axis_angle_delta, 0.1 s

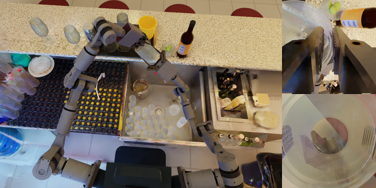R 607 -8 809, 35 76 55, -65 62 -44, 75. L 622 10 873, 39 -52 -76, 32 -70 64, 9. Camera 20 -3 1602, 39 2 -92, 7 -100 1

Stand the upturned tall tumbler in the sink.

right position: 0.0 0.0 0.0; rotation: -0.19 -0.22 0.96 0.1; gripper: 3.3
left position: -0.1 -0.2 0.2; rotation: -0.95 0.05 -0.32 0.7; gripper: 0.0
